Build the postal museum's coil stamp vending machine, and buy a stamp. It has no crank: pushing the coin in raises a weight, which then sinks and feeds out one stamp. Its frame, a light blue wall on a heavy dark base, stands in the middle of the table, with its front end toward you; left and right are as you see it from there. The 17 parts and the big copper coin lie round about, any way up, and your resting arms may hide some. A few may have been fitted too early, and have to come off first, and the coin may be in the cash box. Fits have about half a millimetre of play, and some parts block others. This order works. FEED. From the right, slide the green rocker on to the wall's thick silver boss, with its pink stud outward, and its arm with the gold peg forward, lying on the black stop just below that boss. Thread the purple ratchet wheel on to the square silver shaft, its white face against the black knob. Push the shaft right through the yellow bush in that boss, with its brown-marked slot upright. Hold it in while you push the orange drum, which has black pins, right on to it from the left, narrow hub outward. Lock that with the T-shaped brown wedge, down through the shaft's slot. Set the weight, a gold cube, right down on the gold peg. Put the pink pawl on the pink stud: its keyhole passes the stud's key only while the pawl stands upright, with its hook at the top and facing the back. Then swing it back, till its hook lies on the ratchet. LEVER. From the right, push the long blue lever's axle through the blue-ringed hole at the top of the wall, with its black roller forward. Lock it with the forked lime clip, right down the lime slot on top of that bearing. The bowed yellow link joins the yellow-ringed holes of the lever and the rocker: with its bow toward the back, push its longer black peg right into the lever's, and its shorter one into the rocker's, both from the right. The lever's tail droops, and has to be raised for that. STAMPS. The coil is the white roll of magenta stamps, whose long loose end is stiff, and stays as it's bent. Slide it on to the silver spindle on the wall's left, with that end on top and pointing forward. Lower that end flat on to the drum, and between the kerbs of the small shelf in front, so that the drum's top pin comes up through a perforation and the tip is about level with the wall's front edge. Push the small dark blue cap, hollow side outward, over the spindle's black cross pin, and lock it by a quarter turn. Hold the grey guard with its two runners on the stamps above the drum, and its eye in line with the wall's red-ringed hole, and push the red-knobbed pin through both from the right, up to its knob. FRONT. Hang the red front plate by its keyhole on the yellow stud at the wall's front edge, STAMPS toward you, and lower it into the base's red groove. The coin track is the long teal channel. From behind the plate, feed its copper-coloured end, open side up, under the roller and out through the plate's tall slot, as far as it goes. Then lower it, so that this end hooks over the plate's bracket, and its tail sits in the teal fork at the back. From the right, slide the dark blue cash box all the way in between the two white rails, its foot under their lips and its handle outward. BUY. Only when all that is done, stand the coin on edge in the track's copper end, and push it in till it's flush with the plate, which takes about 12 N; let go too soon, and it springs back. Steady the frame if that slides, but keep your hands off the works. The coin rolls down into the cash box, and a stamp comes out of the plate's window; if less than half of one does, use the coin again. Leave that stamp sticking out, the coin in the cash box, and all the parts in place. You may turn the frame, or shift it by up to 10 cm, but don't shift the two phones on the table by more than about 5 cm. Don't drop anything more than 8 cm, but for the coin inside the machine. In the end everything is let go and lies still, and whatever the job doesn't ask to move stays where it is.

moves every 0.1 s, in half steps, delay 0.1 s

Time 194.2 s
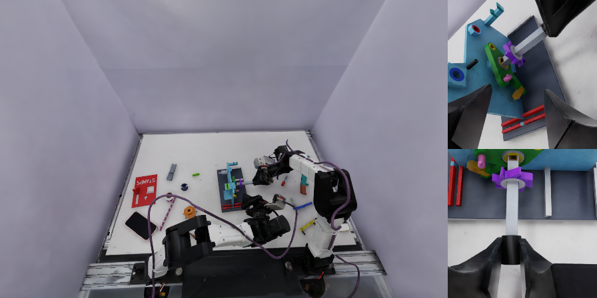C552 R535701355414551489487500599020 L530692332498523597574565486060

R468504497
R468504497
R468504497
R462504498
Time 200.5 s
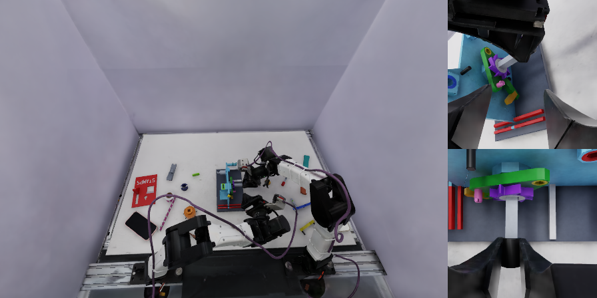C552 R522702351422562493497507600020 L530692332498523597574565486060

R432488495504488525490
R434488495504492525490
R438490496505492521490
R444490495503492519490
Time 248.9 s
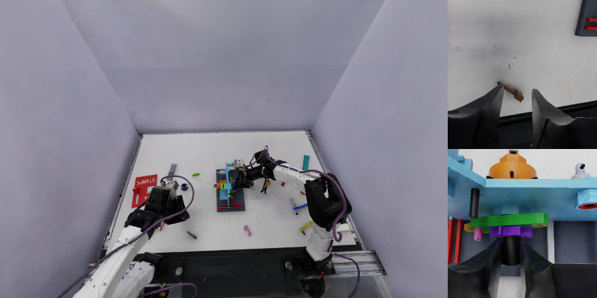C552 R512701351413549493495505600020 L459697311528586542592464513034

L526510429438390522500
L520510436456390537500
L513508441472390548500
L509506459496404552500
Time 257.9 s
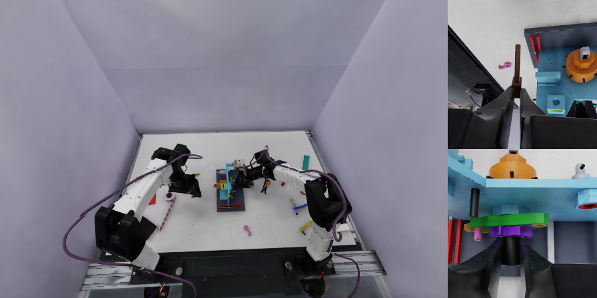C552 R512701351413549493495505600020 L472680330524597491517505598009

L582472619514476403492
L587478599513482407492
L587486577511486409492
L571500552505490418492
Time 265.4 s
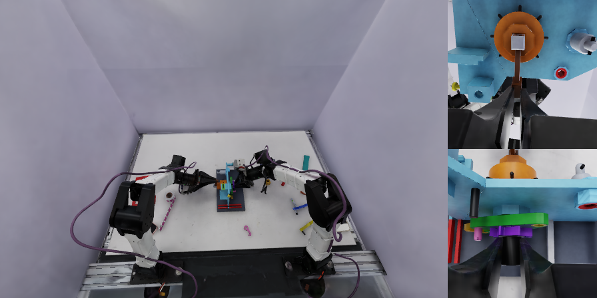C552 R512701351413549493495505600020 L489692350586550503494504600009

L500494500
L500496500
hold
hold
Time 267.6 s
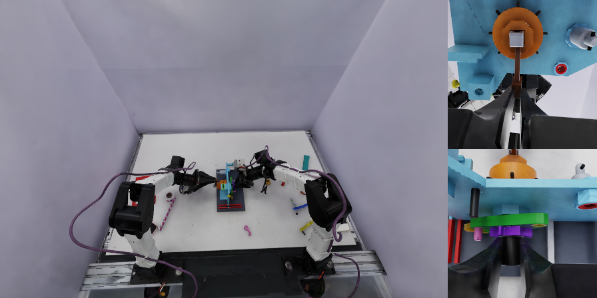C552 R512701351413549493495505600020 L489691350588547505494502600009

L500508500
L500506500
L500506500
L500506500
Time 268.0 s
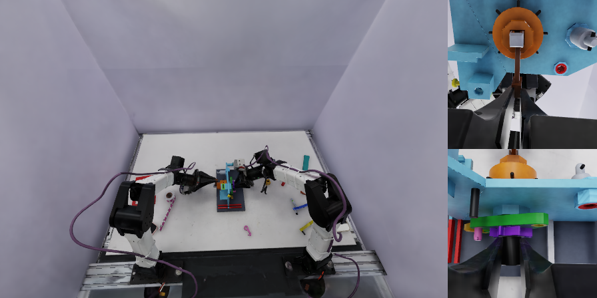C552 R512701351413549493495505600020 L489691350589546504494503600009

L500502500
L500498500502500502492
L498496500499500504492
L496498499497500506492
L496498499
L496496499
L496496499
L496496499
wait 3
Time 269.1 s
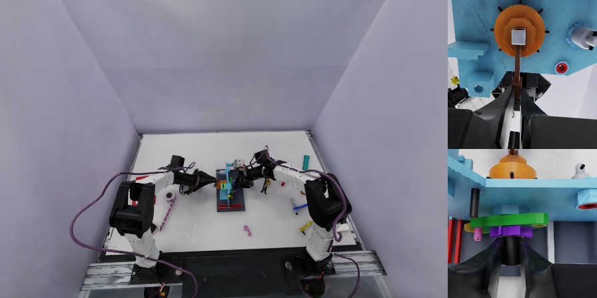C552 R512701351413549493495505600020 L489690350589546503494505600009

hold
hold
L499498504
L499498504
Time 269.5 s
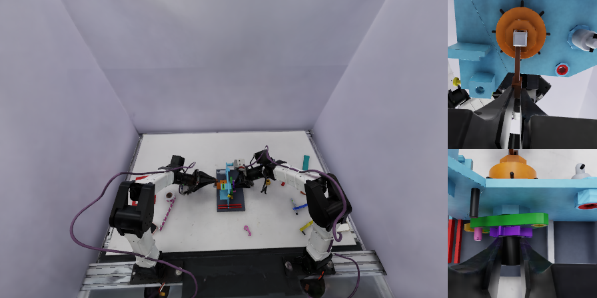C552 R512701351413549493495505600020 L489691350588547503494505600009

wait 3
L500500502
L500502502
L500504500
L502504500502502500491
L502506500
L502508500
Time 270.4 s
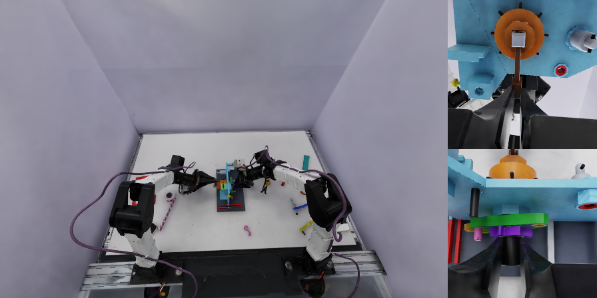C552 R512701351413549493495505600020 L489691350587548503494504600009

L502508500
L502508500
L502506500
L502508500
L502506500
L502506500
L502506500
L502506500
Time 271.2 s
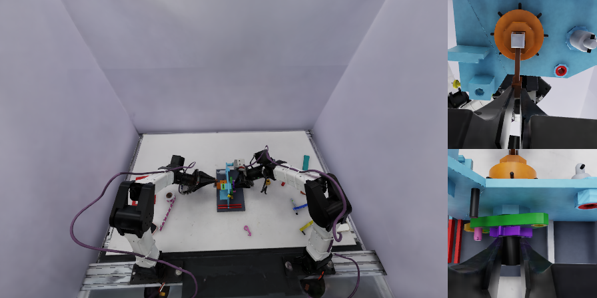C552 R512701351413549493495505600020 L489691350587549503494503600009

L502504500
hold
hold
hold
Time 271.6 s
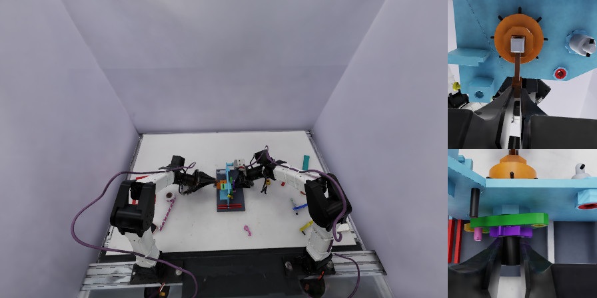C552 R512701351413549493495505600020 L489692350587549503494504600009

hold
L502502500502500500492
L500506500
L502512500502500502492
L500516500
L500518500
L498518500
L498518500
L498518500
L498518500
L498518500
L498518500
L498518500
L498516500
L498518500
L496518499
L492518501501498504492
L492518499
L490518498
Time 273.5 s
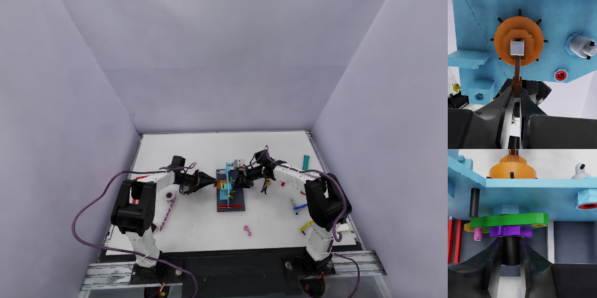C552 R512701351413549493495505600020 L489693350587548503495504600009

L490518498
L490518498
L492518499
L492518497
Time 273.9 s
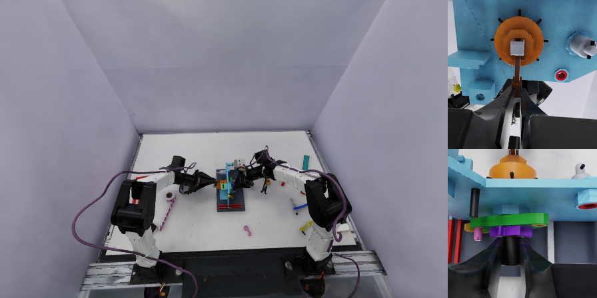C552 R512701351413549493495505600020 L489693350587548503495503600009

L492518497
L494516499
L494514499
L494506499
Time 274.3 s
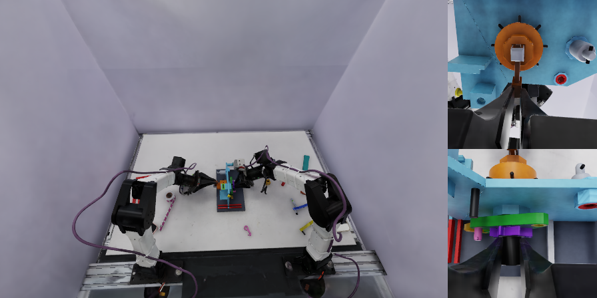C552 R512701351413549493495505600020 L489695350587549503495502600009

L496502499
L496500499
L496500499
L496500499
L496500499
L496500499
L496500499
L496500499
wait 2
L500500500
L502498500500500500492
L502498500500500500524
L502500500502500500524
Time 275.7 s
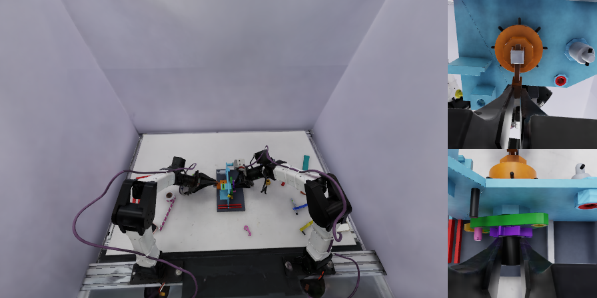C552 R512701351413549493495505600020 L489695350587549503495502600010

L502498500502500500522
L509492495
L513488494501506494500
L513488494501504494500
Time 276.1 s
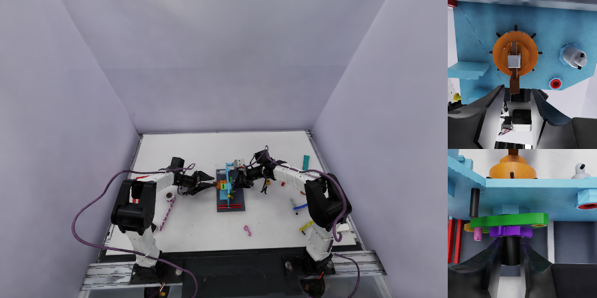C552 R512701351413549493495505600020 L487697351585552505493502600032

L511488496501504494500
L511488498501504494500
L509488497501504494500
L503480494499504494500
L495474495497502495500
L485462495
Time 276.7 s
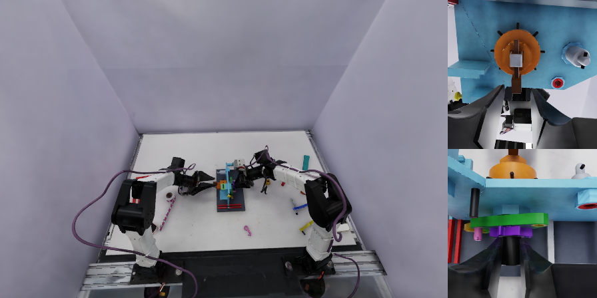C552 R512701351413549493495505600020 L488696350586551503494503600032

L478450500
L473436506507500497500
L466430511511500498500
L472448510509500497500
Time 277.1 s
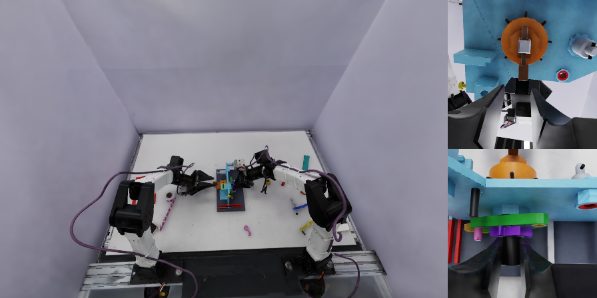C552 R512701351413549493495505600020 L486692349586550502495505600032

L481464505506500499500
L489480502
L491484503
L491482505
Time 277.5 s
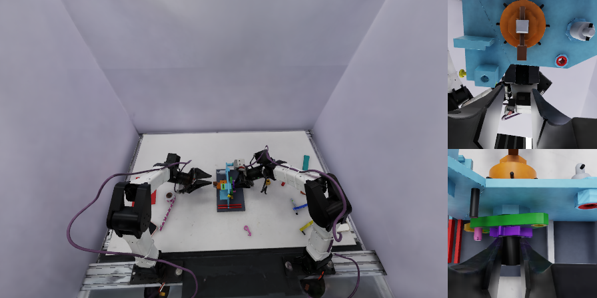C552 R512701351413549493495505600020 L484688349586550502495504600032

L493482507
L493482507
L495486507
L497492506
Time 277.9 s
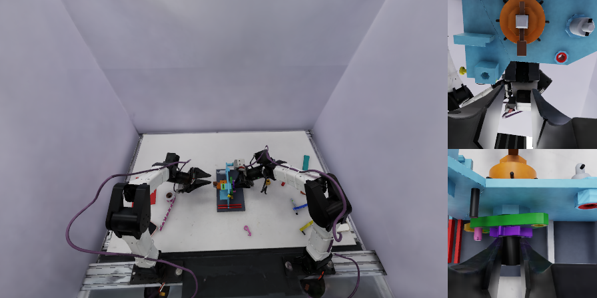C552 R512701351413549493495505600020 L484687350586550503495503600032

hold
hold
hold
hold
R502500498500500500518
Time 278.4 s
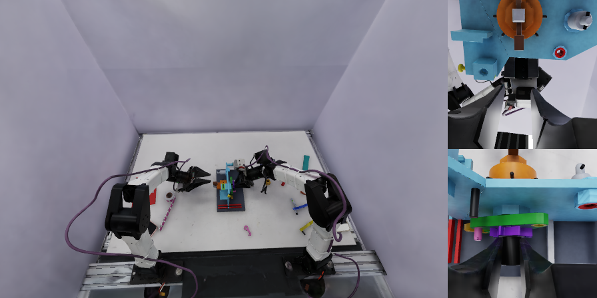C552 R512701351413549493495505600020 L483686350587550504495502600032

R504500499500500500518
R504500499500500500516
R504502499
R513502496498500498500
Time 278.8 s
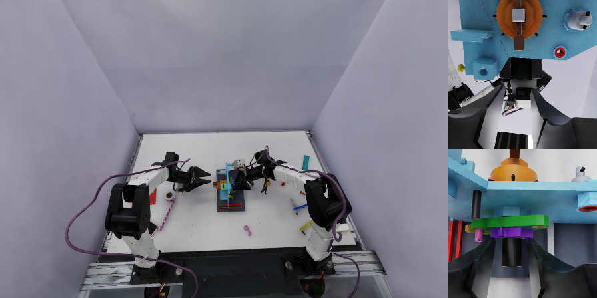C552 R512701351413548493494505600037 L483686350587550504495502600032

R521500493496500497500
R533498493
R543496495494500497500
R543492495
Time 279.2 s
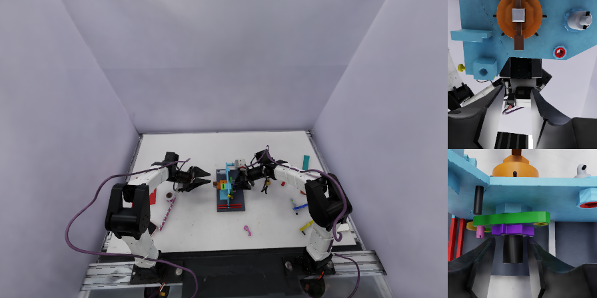C552 R513701351413548492494505600037 L483686350587550504495502600032

R537490496
R529486497500500498500
R527484498
R526482502
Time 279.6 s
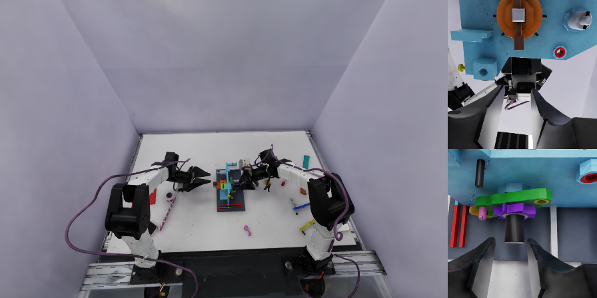C552 R518701351413548491494507600037 L483686350587550504495502600032

R526482504502500498500
R526484504
R520484503
R514486502
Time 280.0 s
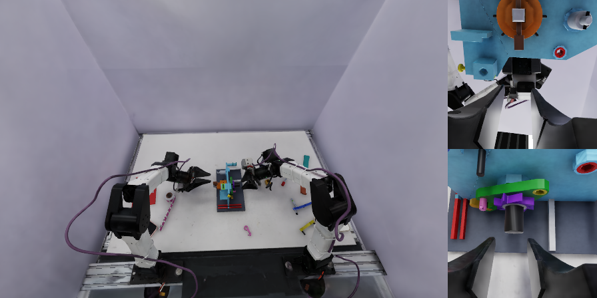C552 R521700351413548492494506600037 L483686350587550504495502600032

R510486500
R508486501
R508486501
R508486503
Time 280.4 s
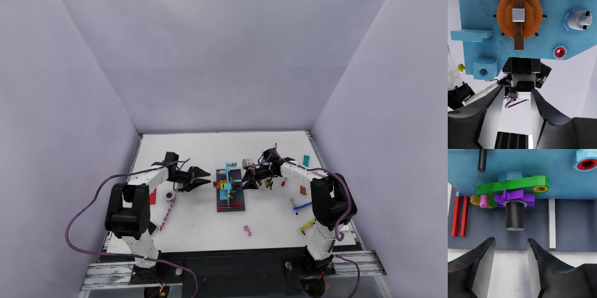C552 R521700351413548491494506600037 L483686350587550504495502600032

R506486503
R506492503
R502498500
hold
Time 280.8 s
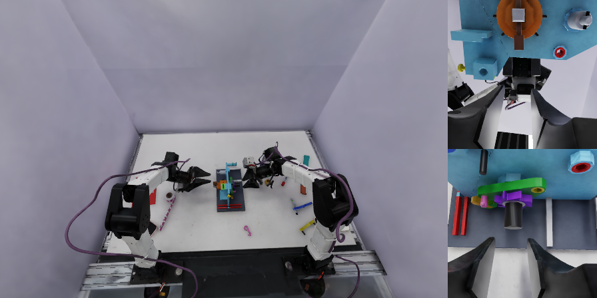C552 R522698351413548492494505600037 L483686350587550504495502600032

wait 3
R529510507498514486500
R561516514494528475500
R581524513488552460505
R593534503484570451505
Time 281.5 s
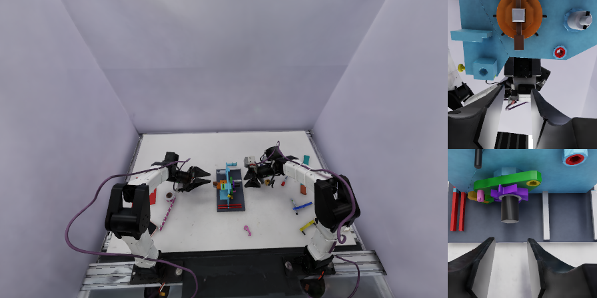C552 R525697353415552497499505600037 L483686350587550504495502600032

R590542494480584450505
R587540502483594453500
R585534512490602462500
R586528518495606469500
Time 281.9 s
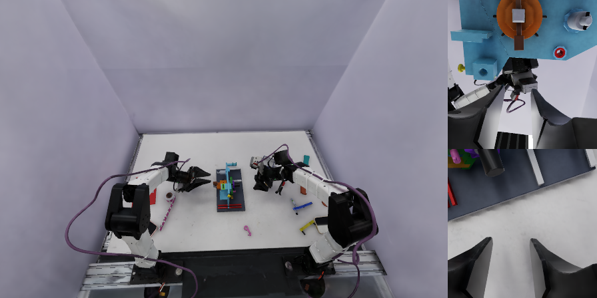C552 R538700351430569519535509593042 L483686350587550504495502600032

R584522520502610478505
R581512523508610485505
R575508524515608492500
R571504524519602497500
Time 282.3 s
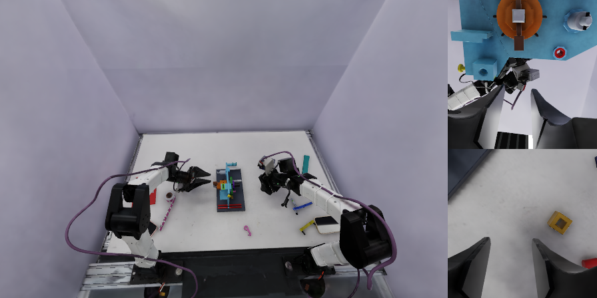C552 R550702351454576545573504568047 L483686350587550504495502600032

R556502529522588503500
R546502532523574506500
R531520535518554503500
R520538538510536500500
